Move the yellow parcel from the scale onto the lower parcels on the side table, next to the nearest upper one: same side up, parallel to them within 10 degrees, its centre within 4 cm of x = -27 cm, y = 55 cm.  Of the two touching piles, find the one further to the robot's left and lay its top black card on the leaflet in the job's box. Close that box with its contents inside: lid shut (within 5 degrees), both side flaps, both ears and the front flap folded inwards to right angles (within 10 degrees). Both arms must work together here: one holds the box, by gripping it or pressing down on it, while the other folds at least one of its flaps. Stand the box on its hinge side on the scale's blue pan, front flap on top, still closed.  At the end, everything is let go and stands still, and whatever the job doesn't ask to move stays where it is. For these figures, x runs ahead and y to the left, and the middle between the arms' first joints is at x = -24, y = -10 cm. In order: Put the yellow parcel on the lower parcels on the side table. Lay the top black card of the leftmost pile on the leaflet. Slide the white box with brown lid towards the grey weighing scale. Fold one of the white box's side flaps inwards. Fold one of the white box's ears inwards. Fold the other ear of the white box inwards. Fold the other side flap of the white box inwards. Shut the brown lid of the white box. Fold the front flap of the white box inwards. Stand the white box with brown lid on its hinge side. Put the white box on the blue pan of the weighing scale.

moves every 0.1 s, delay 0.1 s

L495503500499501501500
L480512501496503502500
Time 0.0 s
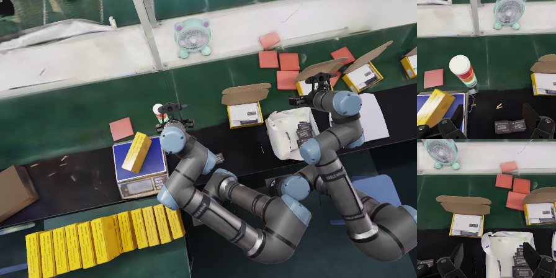C576 R602745358489588547597500522087 L469746329492587548598500518088

L458526500491506504500
L433544498486510505500
L411562494481514506500
L395579488477518506500
L415565488481515504500
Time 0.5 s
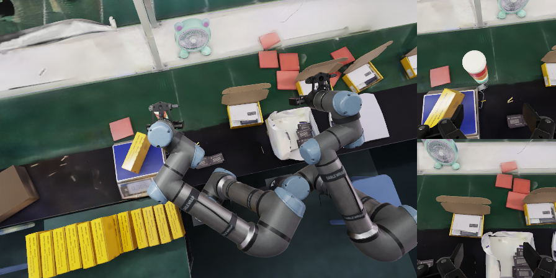C576 R602745358489588547597500522087 L455755329491592539599505510088

L410575481479517503500
L409584473478520502500
L429568476483516501500
L426577470481518499500
L430580465481519498500
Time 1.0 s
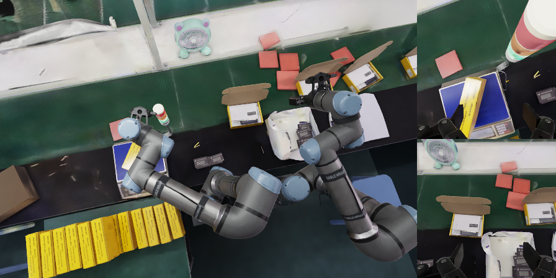C576 R602745358489588547597500522087 L428778324493598520599509491088

L433583461481520496500
L441578461483519496500
L456562468487515496500
L471542477491510497500
L483525486495506498500
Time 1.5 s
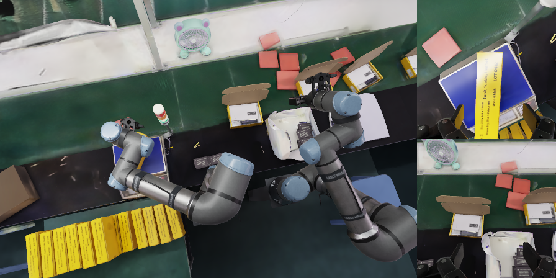C576 R602745358489588547597500522087 L409801313499600502595502470088

L491513492497503499500
L496506496
L498503498
L499502499
hold
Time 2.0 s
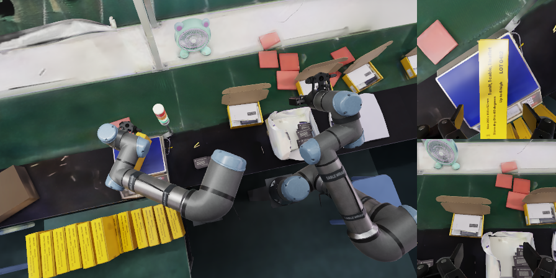C576 R602745358489588547597500522087 L407804311500600500595500467088

hold
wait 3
L501505500501500500490
L501511501501500500490
L502517501501500500490
L502521501
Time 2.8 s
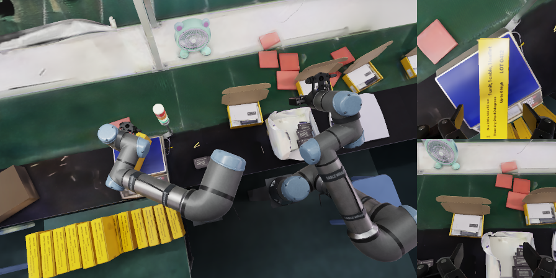C576 R602745358489588547597500522087 L407806311500600500595500467083

L502523501500500500495
L502518501
L501519501
L501520501
L501521500
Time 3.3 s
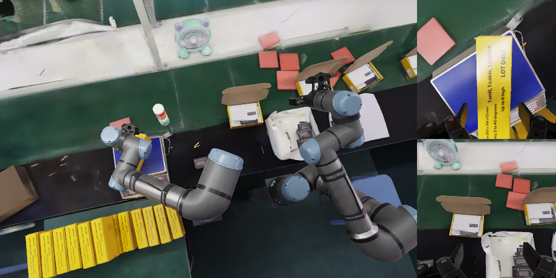C576 R602745358489588547597500522087 L407812311500600500595500467078

L501521500
L501520500
L500519500
L500514500
L500510501
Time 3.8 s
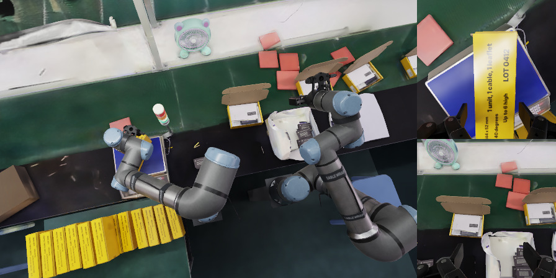C576 R602745358489588547597500522087 L408818311500600500595500467078

L500506501
L500503501
hold
hold
hold
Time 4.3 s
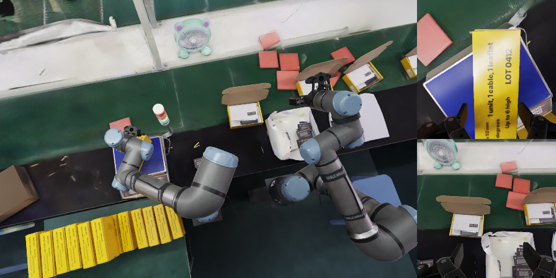C576 R602745358489588547597500522087 L408820311500600500595500467078

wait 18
L500500500500500500460
L500500500500500500460
L500500500500500500460
hold
L500500500500500500460
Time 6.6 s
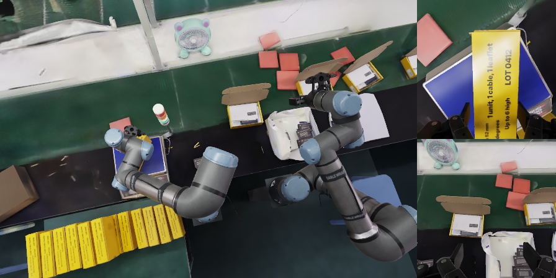C576 R602745358489588547597500522087 L408820311500600500595500467055

L500500500500500500460
L500500500500500500460
L500500500500500500460
L500500500500500500460
hold
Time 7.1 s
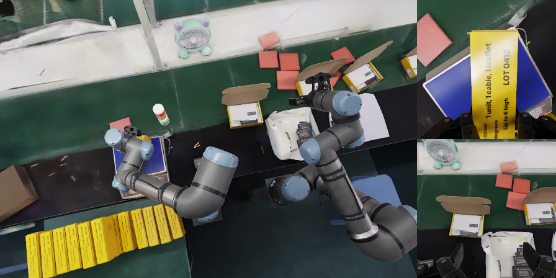C576 R602745358489588547597500522087 L408820311500600500595500467050

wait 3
L500494500
L500488500
L500482500
L500478500
L500476500
L500476500
L500481500
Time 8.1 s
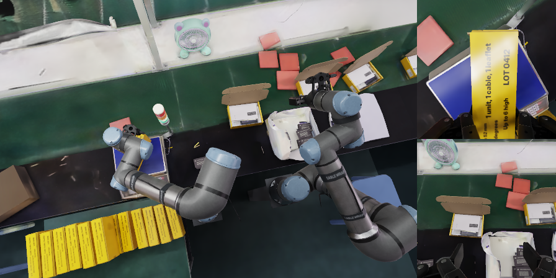C576 R602745358489588547597500522087 L408814311500600500595500467050

L499487500
L499492500
L499496500
L500498500
hold
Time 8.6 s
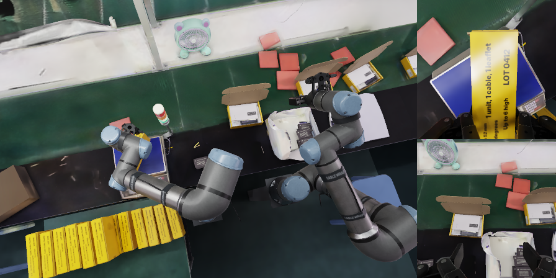C576 R602745358489588547597500522087 L408811311500600500595500467050

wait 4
L497500495
L489501482500497500490
L477501460500493500490
L466502434500489500490
L458504407500484499490
L454504382500481499490
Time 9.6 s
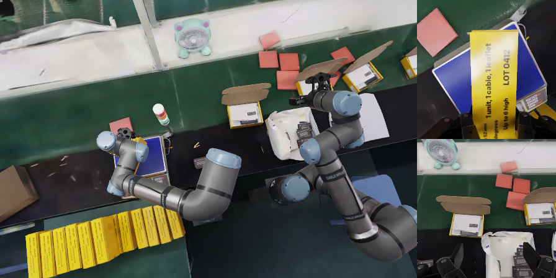C576 R602745358489588547597500522087 L401811300500600500596500473051

L465504403500484500490
L470504388500482500490
L477505376500480500490
L484504399500484500490
L491504384500482500490
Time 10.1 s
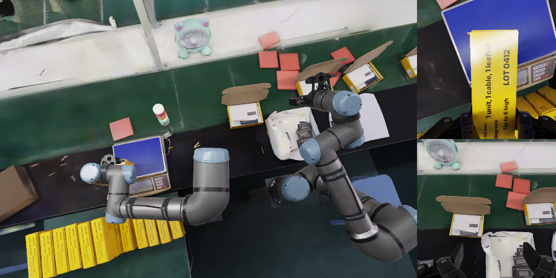C576 R602745358489588547597500522087 L391812270500600500600500490051

L500504377500480500490
L508505367500479500490
L510504395500483500490
L517504399500483500490
L521504409500485500490
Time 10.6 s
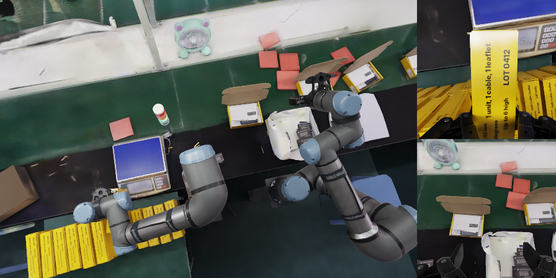C576 R602745358489588547597500522087 L391813232500600500599500511051

L523504418500486500490
L521504435500489500490
L515503456501492500490
L510502475501495499490
L506502487
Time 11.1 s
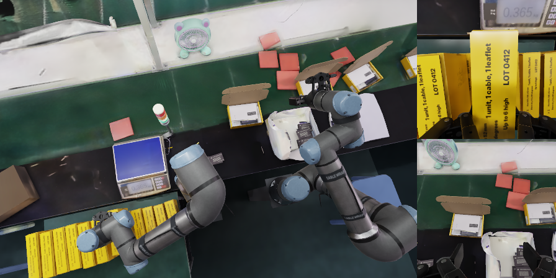C576 R602745358489588547597500522087 L396813212500600500597500523051

L503501495
L502501498
hold
hold
hold
